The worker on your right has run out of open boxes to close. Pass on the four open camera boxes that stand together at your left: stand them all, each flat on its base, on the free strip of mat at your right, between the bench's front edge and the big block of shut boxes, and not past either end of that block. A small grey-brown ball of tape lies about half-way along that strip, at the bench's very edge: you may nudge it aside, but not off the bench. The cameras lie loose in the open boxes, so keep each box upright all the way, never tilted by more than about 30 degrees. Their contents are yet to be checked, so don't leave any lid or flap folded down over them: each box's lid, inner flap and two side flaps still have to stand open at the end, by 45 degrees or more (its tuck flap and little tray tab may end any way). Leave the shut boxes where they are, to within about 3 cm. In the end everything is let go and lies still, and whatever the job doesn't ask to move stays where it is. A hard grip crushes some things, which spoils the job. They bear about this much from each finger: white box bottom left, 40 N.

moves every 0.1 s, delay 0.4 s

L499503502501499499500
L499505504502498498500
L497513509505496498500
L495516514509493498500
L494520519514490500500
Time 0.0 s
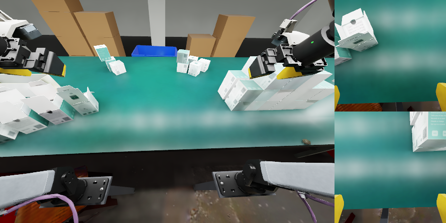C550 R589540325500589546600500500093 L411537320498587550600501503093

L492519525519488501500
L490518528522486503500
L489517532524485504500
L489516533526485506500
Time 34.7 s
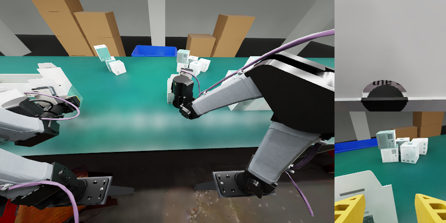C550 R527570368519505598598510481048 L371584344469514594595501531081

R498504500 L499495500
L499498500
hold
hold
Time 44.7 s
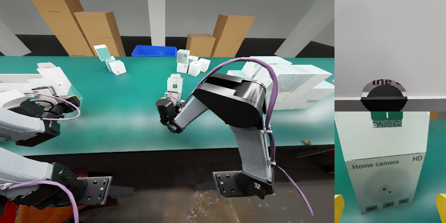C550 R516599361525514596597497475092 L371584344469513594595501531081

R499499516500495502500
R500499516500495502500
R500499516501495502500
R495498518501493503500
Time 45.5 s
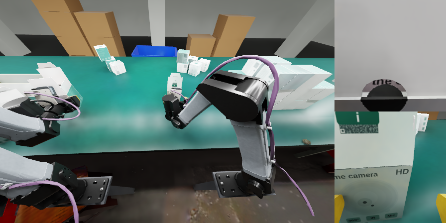C550 R522599367524515596597497476092 L371584344469513594595501531081

R483496514501488502500
R483496513501488503500
R483496514501487503500
R486496515502487503500
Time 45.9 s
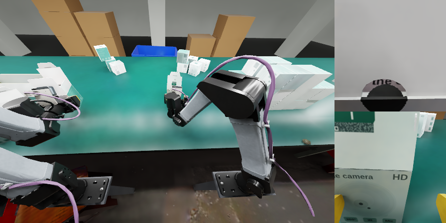C550 R521599372518516597598497482092 L371584344469513594595501531081

R488495515502486503500
R489495514502487503500
R489495510502490503500
R489495507502492503500
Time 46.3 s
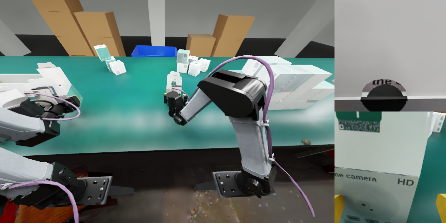C550 R520600374512516598599497488092 L371584344469513594595501531081

R489495505502494503495
R490495504502494503495
R490495504502495503490
R491495504502495503490
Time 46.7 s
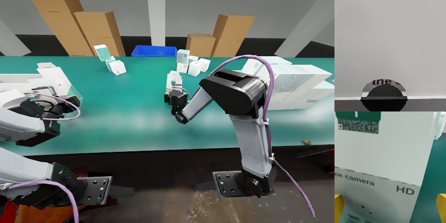C550 R520600377505517598600497495092 L371584344469513594595501531081

R493495504502496502490
R495495504502497502493
R496495503
R498496502
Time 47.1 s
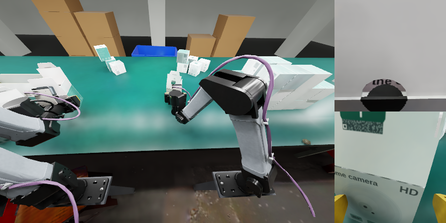C550 R519600377504517599600497497085 L371584344469513594595501531081

R500497501
hold
hold
hold
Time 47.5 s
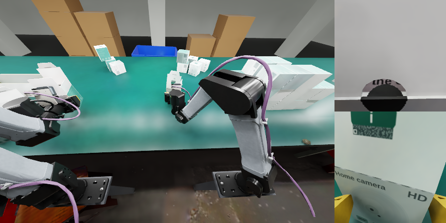C550 R517599378499515599600499501073 L371584344469513594595501531081

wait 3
R501500500500501500520
R501500500500501500520
R500500500500501500511
hold
hold
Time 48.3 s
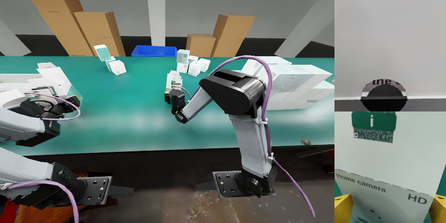C550 R517599378499515599600500501078 L371584344469513594595501531081

R500502498
R501501496499503499500
R501500494499506499500
R499501494499510499500
R495501494499512499500
R491503495498512499500
R493510495496511498500
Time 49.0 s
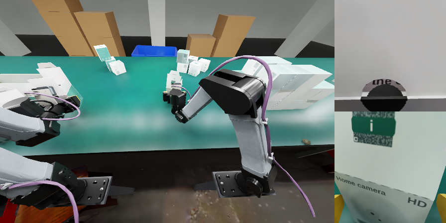C550 R517598378500514599600500500093 L371584344469513594595501531081

R498517498495509497500
R499518501495507496500
R500518503494506496500
R501516504494505497500
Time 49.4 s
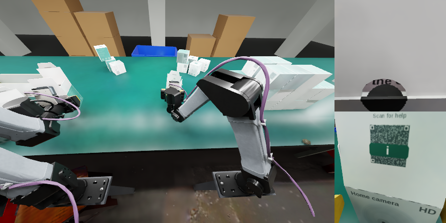C550 R514594378508510599600503492093 L371584344469513594595501531081

R504515505494506497500
R507515506494508497500
R509516507495510497500
R510516507495510497500
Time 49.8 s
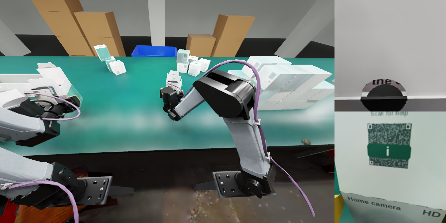C550 R514595380515510598599503485093 L371584344469513594595501531081

R510516504495508497500
R511515504494508496500
R512515503494509496500
R512515504494509496500
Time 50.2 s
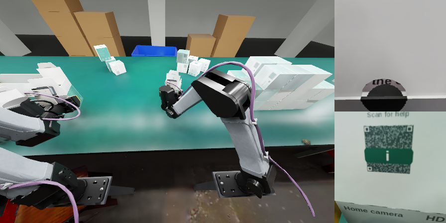C550 R514595383521510597598503478093 L371584344469513594595501531081

R512516504494509496500
R511517505494510496500
R510517503494508496500
R509516500494506496500
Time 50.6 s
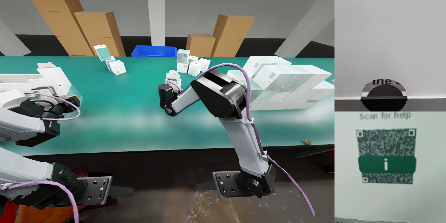C550 R515594385527510596596504473093 L371584344469513594595501531081

R509516497494504496500
R508515496495504496495
R507514497495504496495
R507514497495503496490
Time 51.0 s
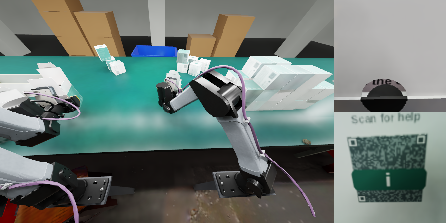C550 R516595387532511594594504467093 L371584344469513594595501531081

R506513497495503496490
R505511497496502497490
R505511497496502497490
R505510497496502497491
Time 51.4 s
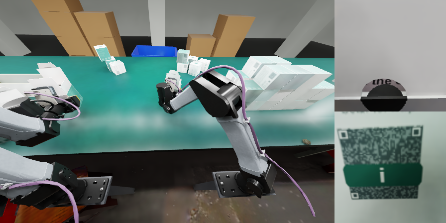C550 R516596387534512593594503466087 L371584344469513594595501531081

R505509497497501497492
R504509497497501497495
R504509497497501497505
R504509497497501497500
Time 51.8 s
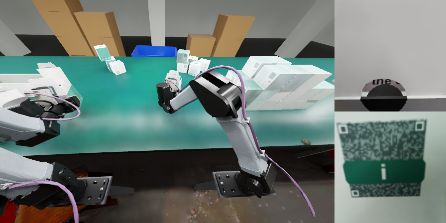C550 R516596387534512593594503465082 L371584344469513594595501531081

R504509497497501497500
R503509498497500497500
R503509498497500497500
R503508498497500497500
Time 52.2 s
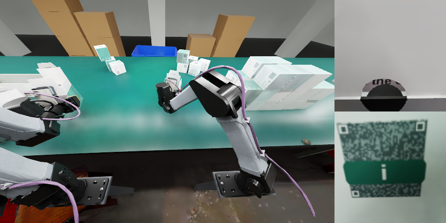C550 R517596387535512593593503464081 L371584344469513594595501531081

R502509498497500497500
R502509498497500497500
R503508498497500497500
R502509498497500497500
R502508498497500497500
R502508498497500497500
R502508498497500497500
R502508498497500497500
R503505498497500497500
R503501498497500497500
R507491496497500497500
R510481494497500497500
R518472488498501497500 L502499501501500498500
R524462483498502498500 L504499502501501497500
R528456479500503499500 L509498504501501497500
R529451477503504500500 L514496506501502497500
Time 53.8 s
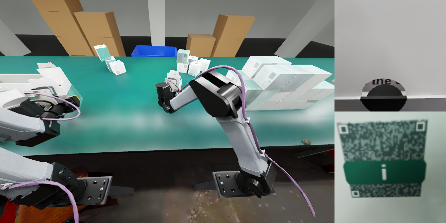C550 R517596387536513593593502464082 L371584344469513594595501531081

R528447476506504503500 L521494509501503497500
R527444475509505505500 L524492509501503498500
R525441475511505507500 L527488509501503498500
R525438476514505509500 L528485509502503499500
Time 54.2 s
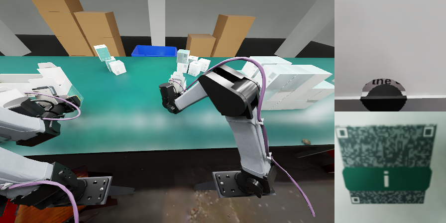C550 R525596380539519590592493462082 L372584345470513594595500531081

R524436477516505511500 L528484509502502499500
R523434477518506513500 L528487508502502499500
R522433478519506514500 L527488508501501499500
R522433478521507515500 L527488508501501499500
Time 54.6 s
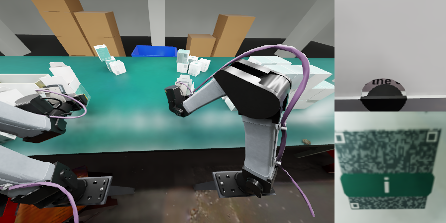C550 R536595369545522587589483458082 L380584349475515596597499525081

R523436478521507515500 L527487508501501499500
R525440478521507515500 L526486509502501499500
R526443477520508515500 L526485509503501499500
R526445477520508514500 L525483510503500499500
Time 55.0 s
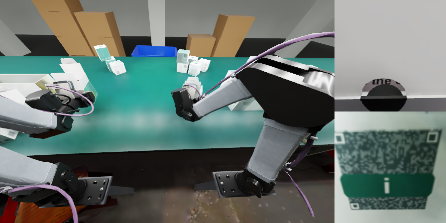C550 R546592360549523584587478455082 L389582353480514597598499520081

R526448477520508514500 L525481511504500499500
R527452477520508513500 L525479512504500499500
R528455477519508513500 L525479512505500499500
R529457477519509513500 L525480511505500499500
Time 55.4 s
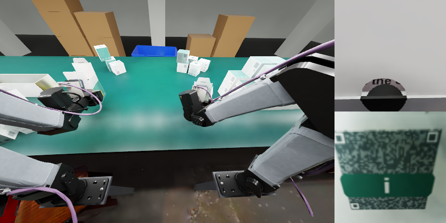C550 R557587349555521581583479449082 L401583356486517598599499515081

R529459478519509513500 L526481511505500499500
R530461478519509512500 L526483511504499499500
R532464479518509511500 L526485511503499498500
R533466479518509510500 L525488511502499498500
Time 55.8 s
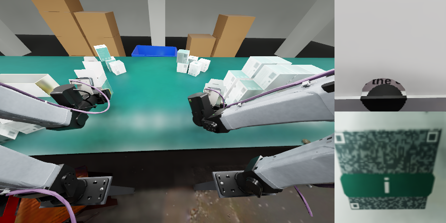C550 R567584340560519577580480443081 L411582359490517598599500510081

R533466481518509510500 L525491510502499498500
R533467483518509509500 L525494510
R534468486517509509500 L526497511501499498500
R534469488517509508500 L526498511
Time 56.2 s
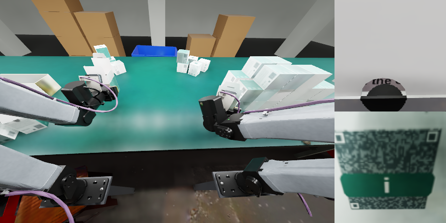C550 R579581331567518572574482436081 L421578362493515599600500507081

R534471491516508507500 L526498511500499498500
R532472494516506507500 L526497510
R532472499517504506500 L526497510500499498500
R531469503519503506500 L526498509
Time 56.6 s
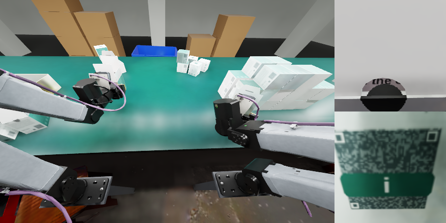C550 R593580322575517563566485426081 L432577365496514599600500504081

R531466508521502506500 L526500509500499499500
R531461513524500505500 L527501509
R532458516526499503500 L528501509500499499500
R533456519526498501500 L528500509
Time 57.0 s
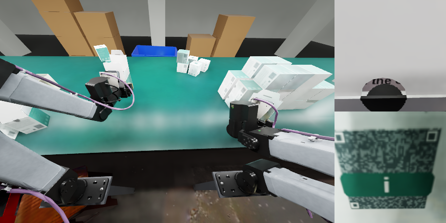C550 R607582314584520550553481418082 L442577368499514599600500501081

R533455522526498498500 L528499509
R534453525526497496500 L527500509500498498500
R536448529528497494500 L527501508
R525440533530494492500 L516502506
